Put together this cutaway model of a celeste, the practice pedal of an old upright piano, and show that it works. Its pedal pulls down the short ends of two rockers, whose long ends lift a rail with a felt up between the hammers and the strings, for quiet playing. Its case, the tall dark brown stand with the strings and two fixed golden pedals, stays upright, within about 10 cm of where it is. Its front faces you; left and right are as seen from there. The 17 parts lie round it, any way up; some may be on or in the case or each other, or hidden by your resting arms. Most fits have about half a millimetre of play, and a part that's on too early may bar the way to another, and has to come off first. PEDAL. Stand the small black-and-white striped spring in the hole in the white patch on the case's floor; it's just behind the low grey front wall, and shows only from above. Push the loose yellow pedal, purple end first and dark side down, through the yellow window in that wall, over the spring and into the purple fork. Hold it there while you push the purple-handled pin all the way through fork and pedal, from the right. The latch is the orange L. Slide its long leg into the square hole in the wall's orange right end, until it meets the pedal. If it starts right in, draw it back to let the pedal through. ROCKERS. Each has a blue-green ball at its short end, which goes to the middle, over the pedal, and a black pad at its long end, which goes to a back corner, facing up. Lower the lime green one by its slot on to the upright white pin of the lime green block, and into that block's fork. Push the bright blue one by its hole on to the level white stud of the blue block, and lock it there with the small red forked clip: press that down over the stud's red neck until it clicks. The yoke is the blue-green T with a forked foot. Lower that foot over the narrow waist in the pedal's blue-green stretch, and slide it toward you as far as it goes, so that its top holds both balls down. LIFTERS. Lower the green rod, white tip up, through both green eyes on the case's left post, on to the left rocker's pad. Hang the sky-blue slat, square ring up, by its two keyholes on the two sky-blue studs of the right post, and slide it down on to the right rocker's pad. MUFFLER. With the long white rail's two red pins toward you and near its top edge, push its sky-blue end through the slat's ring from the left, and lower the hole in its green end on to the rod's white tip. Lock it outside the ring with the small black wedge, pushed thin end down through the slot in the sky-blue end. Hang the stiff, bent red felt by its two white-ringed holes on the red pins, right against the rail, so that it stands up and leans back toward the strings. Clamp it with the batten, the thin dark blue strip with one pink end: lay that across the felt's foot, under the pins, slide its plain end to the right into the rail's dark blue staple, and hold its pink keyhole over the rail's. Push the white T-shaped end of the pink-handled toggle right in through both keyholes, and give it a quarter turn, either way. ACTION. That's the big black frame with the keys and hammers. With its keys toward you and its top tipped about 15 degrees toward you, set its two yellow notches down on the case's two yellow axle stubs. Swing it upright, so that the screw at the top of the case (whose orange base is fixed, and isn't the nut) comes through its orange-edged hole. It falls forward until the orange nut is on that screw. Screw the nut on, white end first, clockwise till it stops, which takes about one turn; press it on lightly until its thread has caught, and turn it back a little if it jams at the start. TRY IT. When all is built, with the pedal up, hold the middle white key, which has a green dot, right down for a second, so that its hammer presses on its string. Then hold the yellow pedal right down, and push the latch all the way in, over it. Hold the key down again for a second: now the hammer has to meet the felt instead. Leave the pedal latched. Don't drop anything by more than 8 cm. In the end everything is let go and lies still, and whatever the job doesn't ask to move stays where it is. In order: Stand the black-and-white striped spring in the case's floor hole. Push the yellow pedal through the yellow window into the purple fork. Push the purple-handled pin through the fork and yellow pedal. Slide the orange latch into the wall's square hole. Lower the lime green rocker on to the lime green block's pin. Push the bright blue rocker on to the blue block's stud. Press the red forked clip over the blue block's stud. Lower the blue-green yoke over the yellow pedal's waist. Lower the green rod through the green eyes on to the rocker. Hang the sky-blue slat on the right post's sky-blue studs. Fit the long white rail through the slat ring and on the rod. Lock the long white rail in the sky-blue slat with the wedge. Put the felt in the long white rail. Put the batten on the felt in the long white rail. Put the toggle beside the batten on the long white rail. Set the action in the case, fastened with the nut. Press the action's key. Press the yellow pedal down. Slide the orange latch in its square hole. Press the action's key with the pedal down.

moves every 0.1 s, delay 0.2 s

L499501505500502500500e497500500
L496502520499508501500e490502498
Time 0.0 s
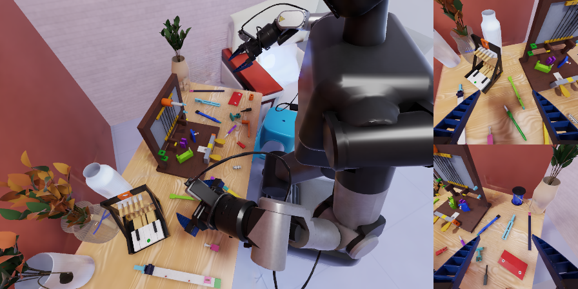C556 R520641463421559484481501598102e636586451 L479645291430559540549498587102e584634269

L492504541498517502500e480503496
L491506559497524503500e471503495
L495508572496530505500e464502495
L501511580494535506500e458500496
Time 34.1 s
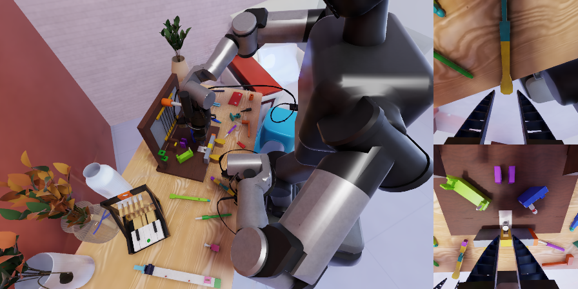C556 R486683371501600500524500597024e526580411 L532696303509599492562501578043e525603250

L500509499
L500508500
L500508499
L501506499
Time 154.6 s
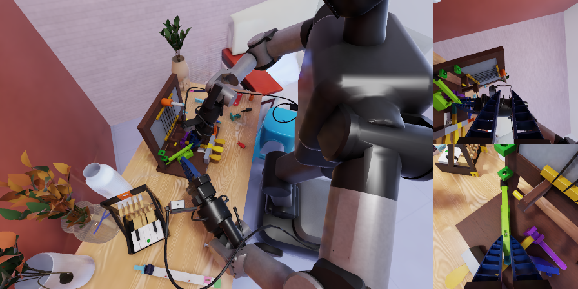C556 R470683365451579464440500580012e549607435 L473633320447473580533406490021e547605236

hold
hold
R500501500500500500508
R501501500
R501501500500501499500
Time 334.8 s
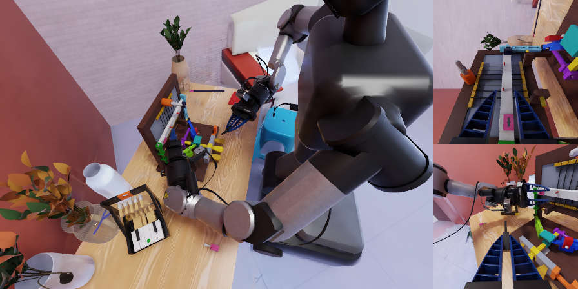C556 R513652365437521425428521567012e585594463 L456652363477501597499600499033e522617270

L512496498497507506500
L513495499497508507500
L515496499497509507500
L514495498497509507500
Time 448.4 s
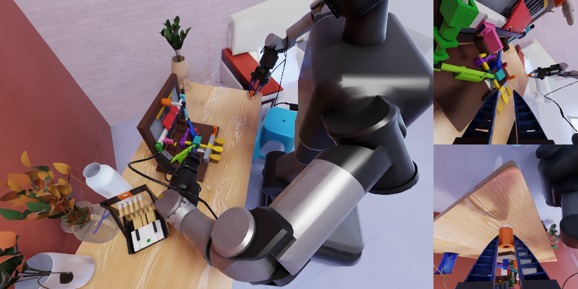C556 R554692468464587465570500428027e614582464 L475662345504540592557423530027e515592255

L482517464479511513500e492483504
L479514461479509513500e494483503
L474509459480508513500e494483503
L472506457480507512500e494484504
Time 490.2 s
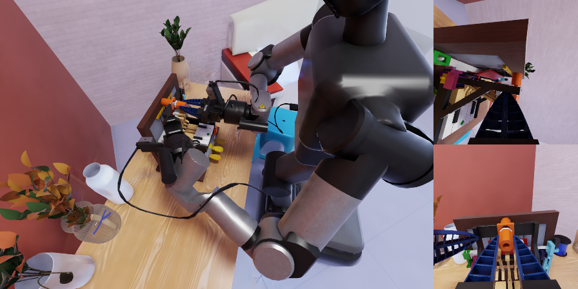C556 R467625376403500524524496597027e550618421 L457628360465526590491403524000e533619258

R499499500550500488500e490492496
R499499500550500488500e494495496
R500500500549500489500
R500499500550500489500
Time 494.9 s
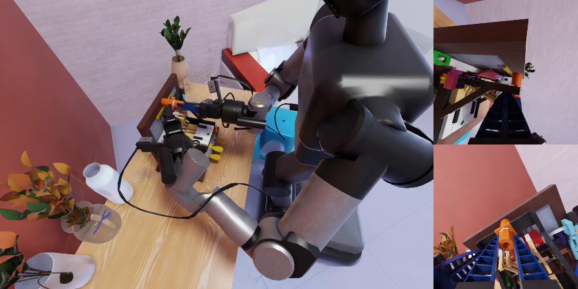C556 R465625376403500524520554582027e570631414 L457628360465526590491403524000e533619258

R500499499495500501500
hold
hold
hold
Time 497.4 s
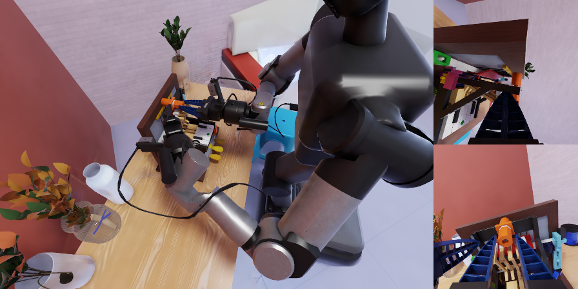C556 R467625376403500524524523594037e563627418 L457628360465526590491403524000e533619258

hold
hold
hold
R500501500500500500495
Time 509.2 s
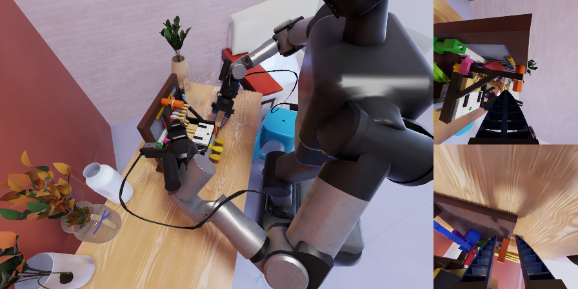C556 R500692403468582452595529486037e579604457 L464629354468531590487405528000e537618253

L531524524491506490500e491503512
L532524523489505491500e490503513
L532526521488503491500e490503513
L532526519487502491500e489502514
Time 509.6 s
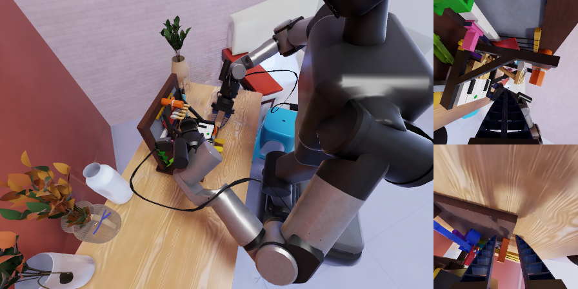C556 R500692403468582452595529486037e579604457 L475639363479545587476412540000e534619256

L529526515486501492500e489502515
L526523512486499494500e489502516
L522521509486496495500e490501516
L518518507487494497500e489500516
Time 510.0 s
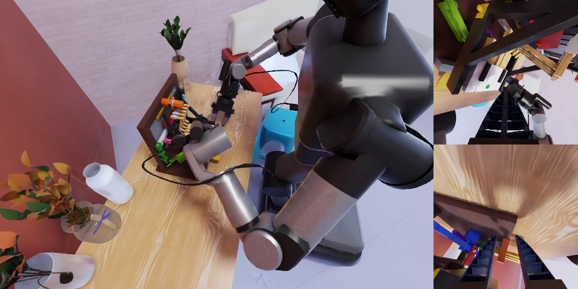C556 R500692403468582452595529486037e579604457 L487651368487564576465426557000e530620262

L513514505488492499500e490500516
L510510503489491501500e490500516
L506505503491490502500e491499515
L503502502493490503500e491499514
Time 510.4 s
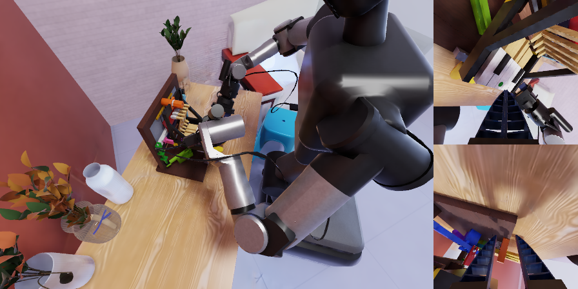C556 R500692403468582452595529486037e579604457 L493658369482578560455439565000e526620268

L501499502495490504500e492498513
L500497502497489504500e493498512
L500494502498490504500e494499511
L499494502499492504500e495499510
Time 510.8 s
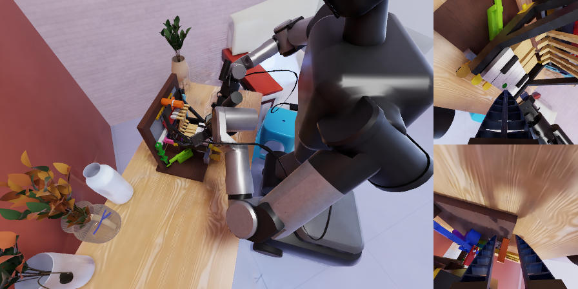C556 R500692403468582452595529486037e579604457 L493659368469582547446444562000e523619273

L499494503500494504500e496499508
L500495503501495503500e497499506
L501496503501497502500e498499504
L501498502e499500503
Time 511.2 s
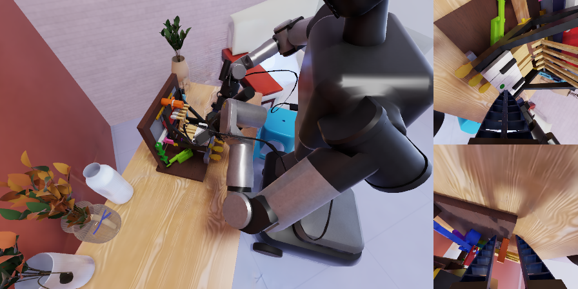C556 R500692403468582452595529486037e579604457 L492658368460582542442442557000e521619276

L501499502
L501499502
L501499502
L501499502
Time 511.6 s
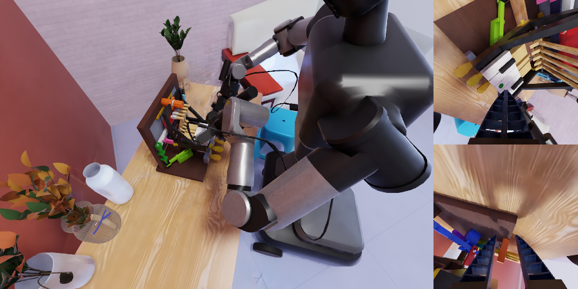C556 R500692403468582452595529486037e579604457 L492657368458581541441441555000e521619277

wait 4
L499504501500499501500
L499508501501497502500
L500508501501497501500
L501509500500497500500
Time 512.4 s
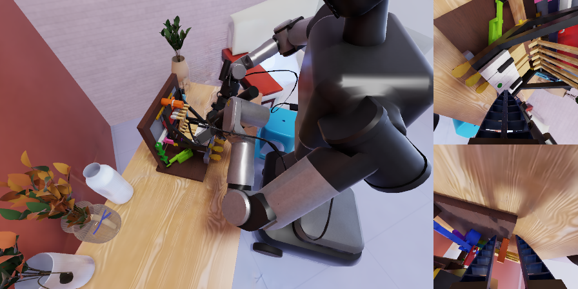C556 R500692403468582452595529486037e579604457 L492657369456579542442439554000e521619278

L499508500501497501500
L500509500500497501500
L500507499
L501506500500499500500
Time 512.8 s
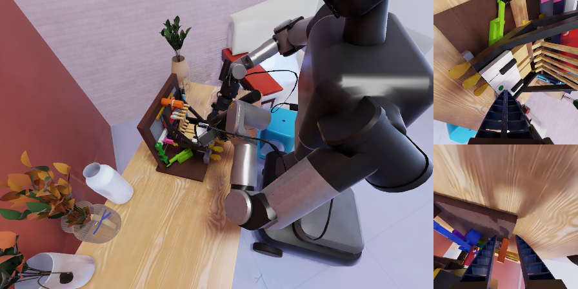C556 R500692403468582452595529486037e579604457 L491659370453578541441438551000e523621278

L499506499501498501500
L500507499
L500507499500498500500
L500506500
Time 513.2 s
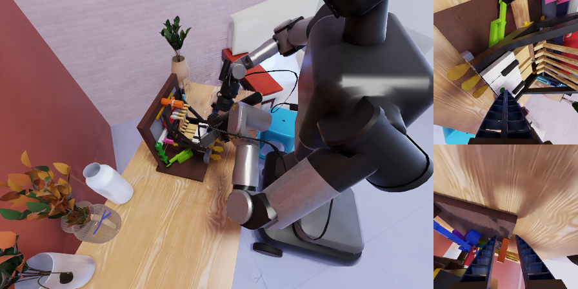C556 R500692403468582452595529486037e579604457 L491661370450577540440436549000e524622278

L501506500500499500500
L500506499
L501505499
L500505499
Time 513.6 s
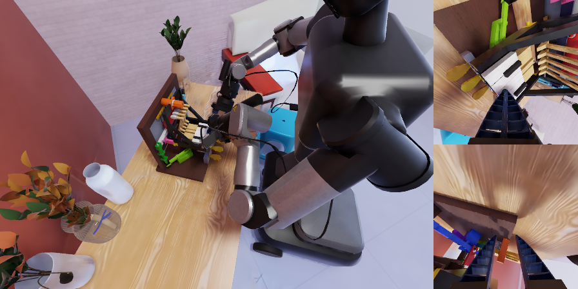C556 R500692403468582452595529486037e579604457 L491663370449576540440436548000e525623279

L500506499
L500507498
L500507498
L500507498
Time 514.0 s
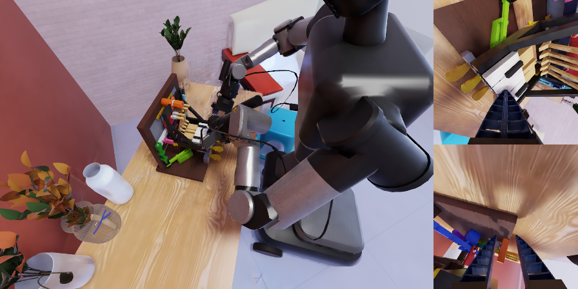C556 R500692403468582452595529486037e579604457 L491664370449576540440435547000e526624278

L500508498
L500506498
L500504498
L501504497
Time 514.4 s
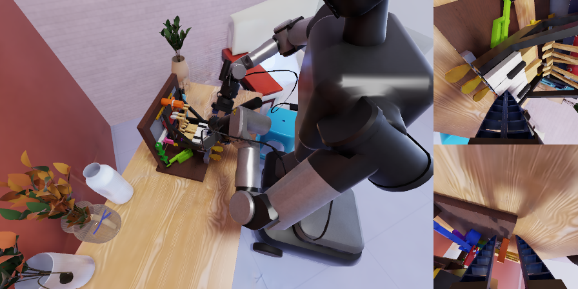C556 R500692403468582452595529486037e579604457 L491665370449576540440435547000e527624278

L501504497
L500504497
L500504497
L501504497
L501504497
L500504497
L500504497
L501504497
L501504497
L500504497
L500504497
L501504497
L501504497
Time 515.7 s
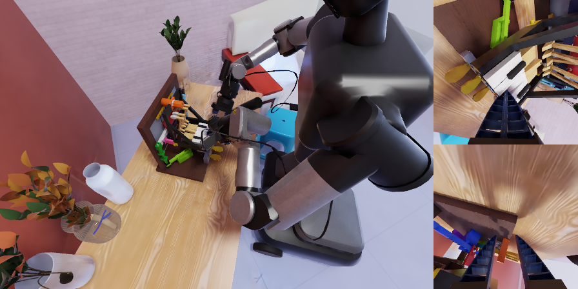C556 R500692403468582452595529486037e579604457 L491665370449576540440435547000e527624278

L500504497
L500504497
L501504497
L501504497
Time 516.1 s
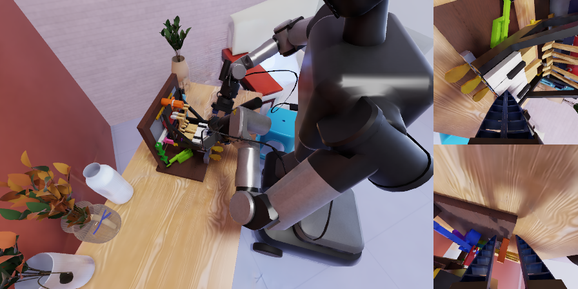C556 R500692403468582452595529486037e579604457 L491665370449576540440435547000e527624278

L501504497
L500504497
L500504497
L501498497
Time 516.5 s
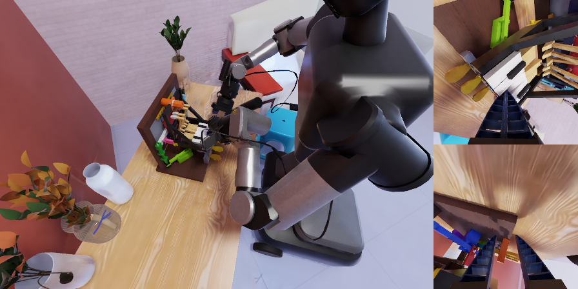C556 R500692403468582452595529486037e579604457 L491665370449576540440435547000e527624278

L501492497
L500490499
L501488499
L504488496
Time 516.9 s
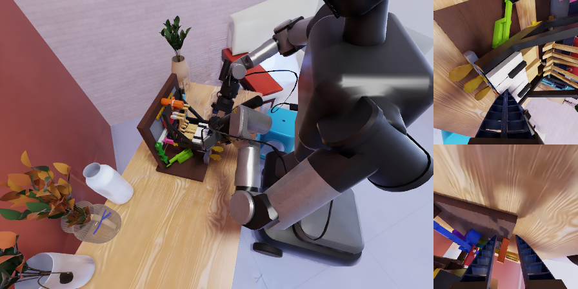C556 R500692403468582452595529486037e579604457 L492664369450577539440436548000e526624278

L505487495
L503489495
L501493498
L499497499
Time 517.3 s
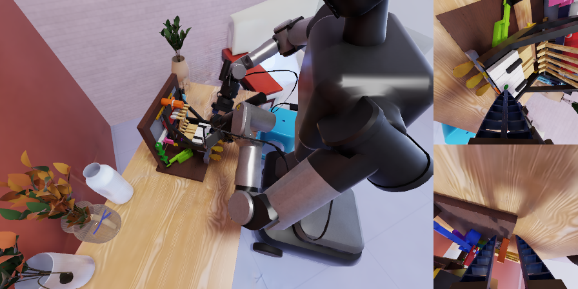C556 R500692403468582452595529486037e579604457 L494661368450577539440436548000e526623278

L498498499
L498498499
L498498500
L498498500
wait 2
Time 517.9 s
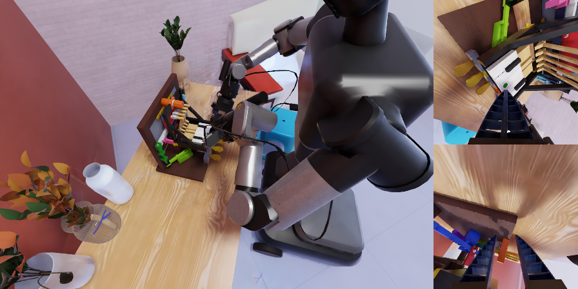C556 R500692403468582452595529486037e579604457 L494659368450577539440436548000e525623278

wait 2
L502500500502499499500e500499496
L506500502508499496500e499493484
L514501503515499492500e498487470
L520501499517499489500e499482463
L523501497514500488500e500482467
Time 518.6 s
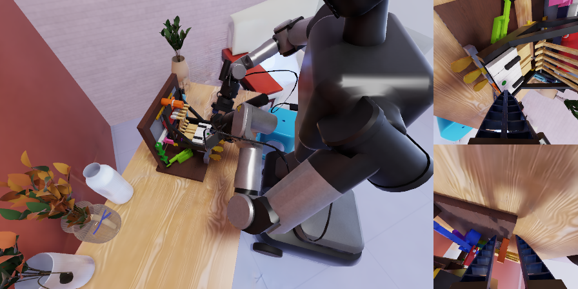C556 R500692403468582452595529486037e579604457 L495658369452575546436434540000e525621274

L517501497509500491500e501487479
L508502498503500496500e501495491
L503502498
L502502500
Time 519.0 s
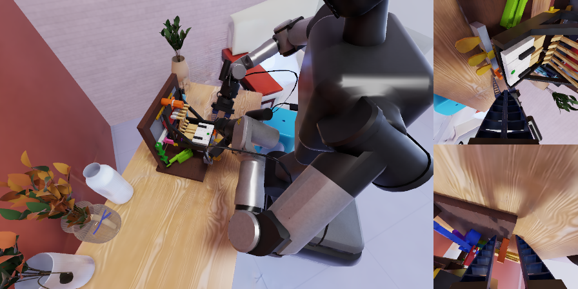C556 R500692403468582452595529486037e579604457 L502657369461571558427437528000e524615263

L502501500
L501501500
L502501500
hold
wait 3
